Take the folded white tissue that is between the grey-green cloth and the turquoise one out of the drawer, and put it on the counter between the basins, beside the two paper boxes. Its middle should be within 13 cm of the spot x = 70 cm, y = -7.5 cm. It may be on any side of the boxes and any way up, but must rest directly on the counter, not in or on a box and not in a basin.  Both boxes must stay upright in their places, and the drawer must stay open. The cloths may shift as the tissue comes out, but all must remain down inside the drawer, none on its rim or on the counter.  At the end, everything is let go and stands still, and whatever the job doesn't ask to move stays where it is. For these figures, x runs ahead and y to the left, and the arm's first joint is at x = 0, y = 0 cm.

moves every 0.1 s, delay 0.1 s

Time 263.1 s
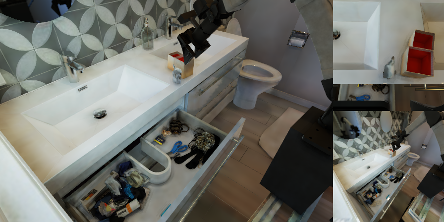C541 R524604454453580537563501578074

R500503500
R500503500
R500503500
R500503500
R500503500
R500503500
R500503500
R500502500
R500502500
R500502500
R500502500
R500502500
R500502500
R500502500
R500502500
R500502500
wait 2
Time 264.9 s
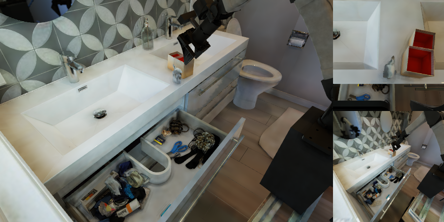C541 R524605454453580537563501578074

hold
hold
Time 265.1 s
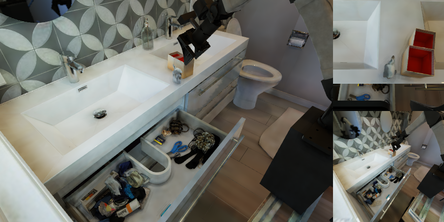C541 R524605454453580537563501578074

hold
hold
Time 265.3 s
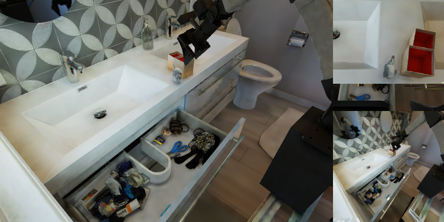C541 R524605454453580537563501578074

done
